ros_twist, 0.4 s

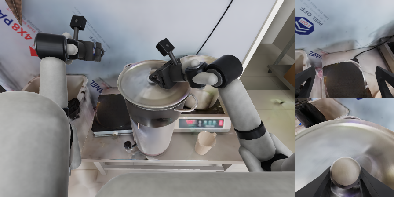R 505 30 495, 55 66 -51, 77 -64 0, 38. L 624 283 528, 85 -17 -50, -20 -98 0, 87. Base. Camera 65 59 821, 70 0 -71, 0 -100 0

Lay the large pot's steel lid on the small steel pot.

right_twist: {linear: {x: 0.004, y: 0.001, z: -0.002}, angular: {x: 0.01, y: -0.04, z: -0.01}}
right_gripper: {position: 0.062}
left_twist: {linear: {x: 0.000, y: 0.000, z: 0.000}, angular: {x: 0.00, y: 0.00, z: 0.00}}
left_gripper: {position: 0.088}
cmd_vel: {linear: {x: 0.000, y: 0.000}, angular: {z: 0.000}}
